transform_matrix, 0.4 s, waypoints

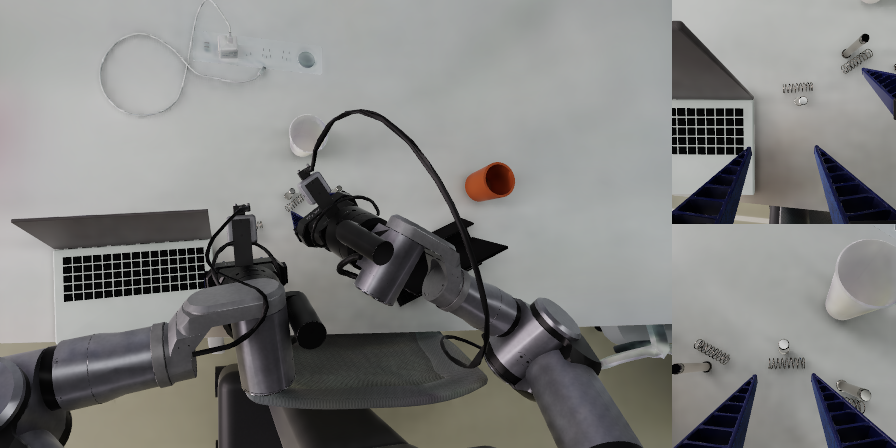R 426 46 73, 45 34 -83, 61 -79 1, 56. L 316 169 123, 37 3 -93, 9 -100 0, 64. Camera 292 202 912, 11 -25 -96, -3 -97 25
right matrix: 0.655 0.609 0.447 0.426 0.508 -0.793 0.337 0.046 0.560 0.007 -0.829 0.073; gripper: 0.056
left matrix: 0.926 0.087 0.367 0.316 0.080 -0.996 0.033 0.169 0.369 -0.001 -0.929 0.123; gripper: 0.064

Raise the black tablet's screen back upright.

right matrix: 0.658 0.606 0.447 0.331 0.506 -0.795 0.335 -0.063 0.558 0.006 -0.830 0.137; gripper: 0.057
left matrix: 0.926 0.087 0.367 0.316 0.080 -0.996 0.033 0.169 0.369 -0.001 -0.930 0.123; gripper: 0.065
